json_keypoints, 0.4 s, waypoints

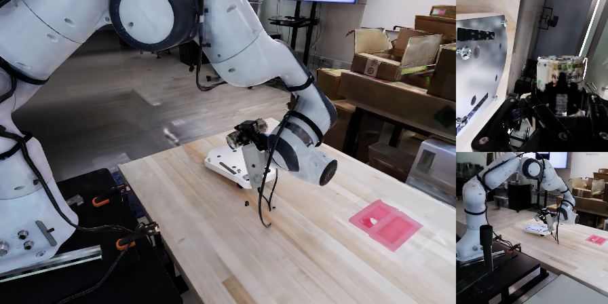R 575 21 145, 0 99 -13, -22 13 97, 54. Camera 89 -610 560, 49 70 -52, 82 -57 0
{"arm": {"points": [575.3, -97.6, 160.5, 583.1, 16.8, 109.3, 566.6, 26.0, 180.6]}}

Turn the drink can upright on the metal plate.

{"arm": {"points": [576.6, -92.3, 158.0, 566.1, 27.1, 140.0, 588.2, 28.1, 165.8]}}
